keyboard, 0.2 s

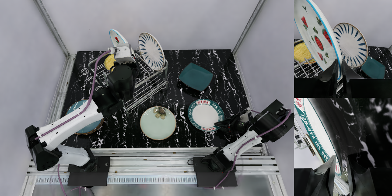R 381 947 379, -59 59 55, 41 81 -43, 17. L -56 550 501, 9 -1 100, 97 -23 -9, 6. Camera 963, -1 86 50, 100 1 0

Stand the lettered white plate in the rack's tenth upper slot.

R> a1 f1 x17 L> a1 f2 x6
